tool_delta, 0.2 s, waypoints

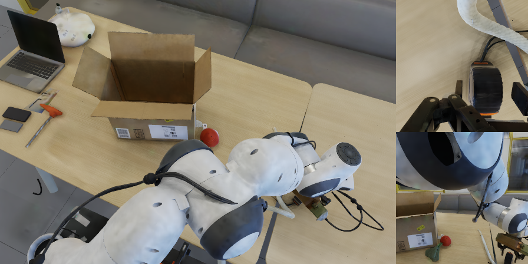R 376 982 350, -3 100 3, -60 -4 80, 60. Camera 1043, 0 85 53, 100 0 0

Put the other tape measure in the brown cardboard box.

R494498510501497500501
